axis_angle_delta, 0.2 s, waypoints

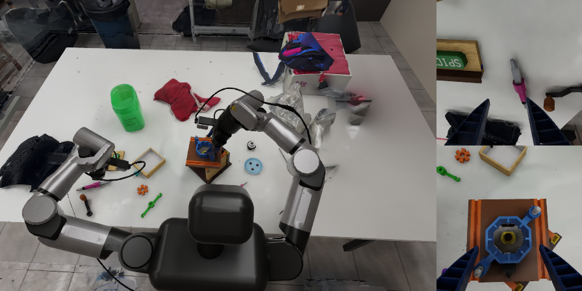R 438 38 198, 2 50 -87, 100 -3 1, 80. L 333 506 95, 5 32 -94, -99 -12 -10, 47. Camera -130 -32 1051, 55 3 -83, 5 -100 0

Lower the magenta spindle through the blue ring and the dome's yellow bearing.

right position: 0.0 0.0 0.0; rotation: 0.26 0.12 -0.96 0.7; gripper: 8.1
left position: -0.2 0.4 -1.4; rotation: 0.33 0.48 0.81 5.6; gripper: 4.8
